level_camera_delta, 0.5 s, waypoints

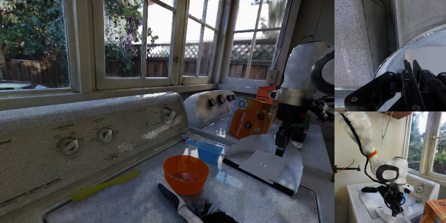R 404 254 498, 0 100 1, -73 1 -68, 9. Camera 300, 2 26 96, 100 -7 0

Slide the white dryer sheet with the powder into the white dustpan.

R504500502500500500491
